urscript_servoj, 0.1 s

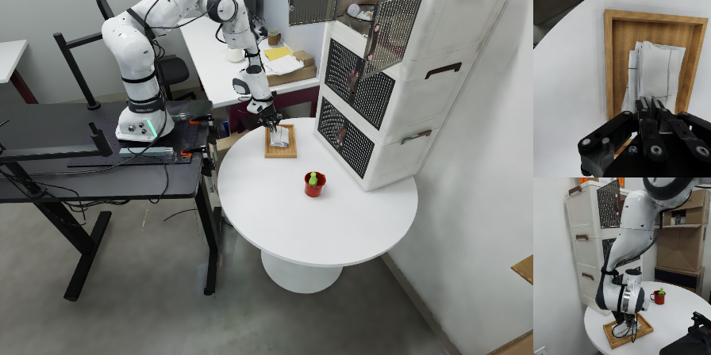R joints 33 64 4 -109 73 194 54, 494 215 71, 24 -3 -97, 97 -6 25, 9. Camera 395 -976 985, 3 69 -73, 100 -6 -1
servoj([0.5810, 1.1086, 0.0676, -1.9043, 1.2736, 3.3905, 0.9465])
rq_move(229)

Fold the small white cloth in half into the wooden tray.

servoj([0.4325, 1.1627, 0.2112, -1.8925, 1.1729, 3.5196, 0.9503])
rq_move(255)
